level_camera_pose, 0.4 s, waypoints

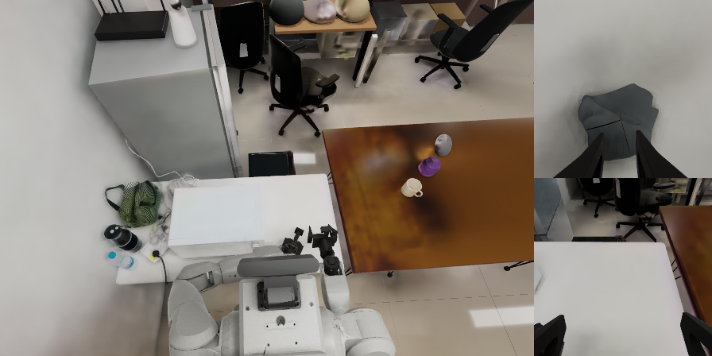R 247 1226 415, -8 38 92, 100 1 8, 89. L 141 1412 385, 22 88 43, 89 0 -45, 24. Camera 1490, 0 87 49, 100 0 0
R562807354492538592600501508089 L535853346522588543589500455024

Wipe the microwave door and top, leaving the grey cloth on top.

L532854344533587537568505427025
